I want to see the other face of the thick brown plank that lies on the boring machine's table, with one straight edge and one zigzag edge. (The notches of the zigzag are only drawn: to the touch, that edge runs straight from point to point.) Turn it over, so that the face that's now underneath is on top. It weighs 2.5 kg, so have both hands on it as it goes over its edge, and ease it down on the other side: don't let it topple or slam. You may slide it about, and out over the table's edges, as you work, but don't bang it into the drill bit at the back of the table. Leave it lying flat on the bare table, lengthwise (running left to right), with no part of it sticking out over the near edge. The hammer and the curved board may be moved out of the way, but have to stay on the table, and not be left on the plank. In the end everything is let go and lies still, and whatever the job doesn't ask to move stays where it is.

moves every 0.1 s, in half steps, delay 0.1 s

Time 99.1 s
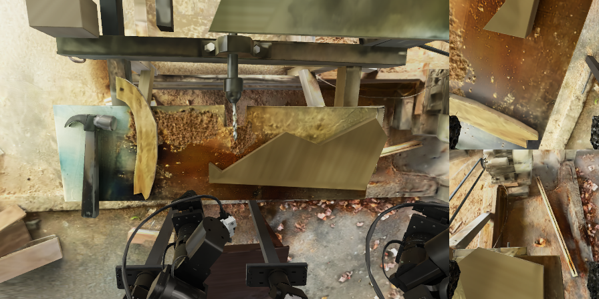C601 R609609187570571507496514401094 L482640184497598518517519403094

done
